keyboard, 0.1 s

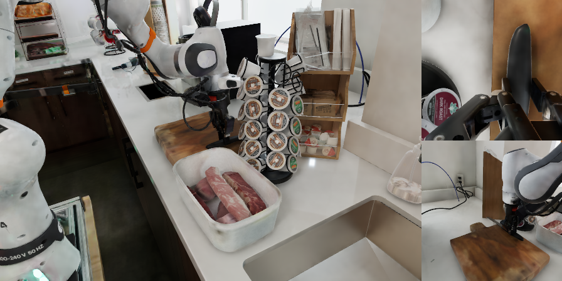R 8 461 804, 8 99 -15, -44 17 88, 29. Camera 512, -4 50 87, 100 8 0

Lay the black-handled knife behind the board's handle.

> x29
